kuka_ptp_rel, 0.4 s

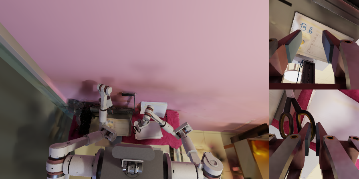R joints 144 -93 -136 -101 49 127 42, 302 -38 114, 4 10 -99, 50 -86 -7, 8. L joints -118 -115 107 -110 4 153 -49, 398 216 175, -22 -11 -97, 42 -91 1, 34. Camera -17 -2 1323, 49 2 -87, 6 -100 1

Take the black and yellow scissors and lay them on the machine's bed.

R: PTP_REL {A1 4.50, A2 -3.68, A3 -0.03, A4 9.85, A5 2.85, A6 -5.71, A7 -9.80}
R: GRIP(0.0)
L: PTP_REL {A1 0.28, A2 -0.06, A3 6.60, A4 1.60, A5 -16.02, A6 -3.09, A7 -26.93}
L: GRIP(35.1)
